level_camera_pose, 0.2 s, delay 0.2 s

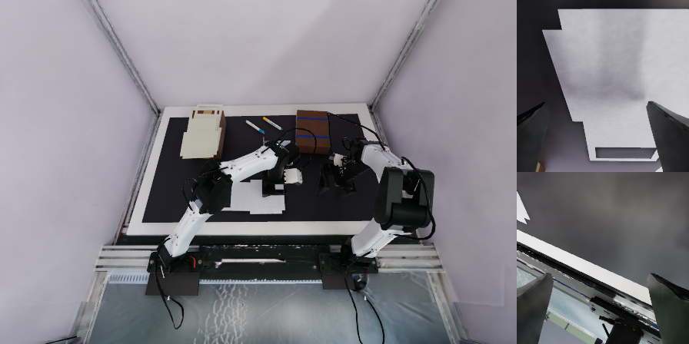R 249 782 345, -47 88 -3, 88 47 3, 88. L 9 825 407, -1 100 2, -1 2 -100, 90. Camera 855, -2 87 49, 100 3 0
R562695336453588497588547503088 L502706352499600502499502400090

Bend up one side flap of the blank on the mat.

R562695336453588496588547503090 L501712352498600502500502400092
